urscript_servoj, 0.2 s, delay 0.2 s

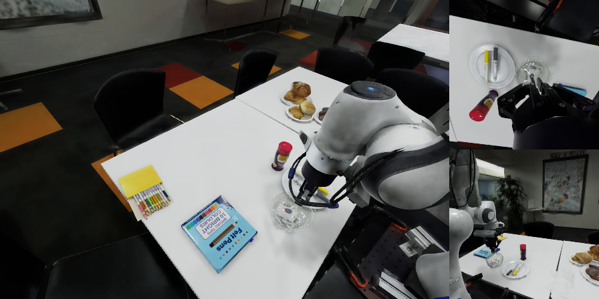R joints 33 1 -10 -160 -1 161 6, 344 147 119, -1 -1 -100, -30 95 -1, 14. Camera 248 528 607, 54 -46 -71, -58 -81 8
servoj([0.5821, 0.0172, -0.1774, -2.7966, -0.0150, 2.8180, 0.0986])
rq_move(213)

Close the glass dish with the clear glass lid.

servoj([0.5832, 0.0491, -0.1731, -2.7730, 0.0092, 2.8323, 0.0805])
rq_move(254)
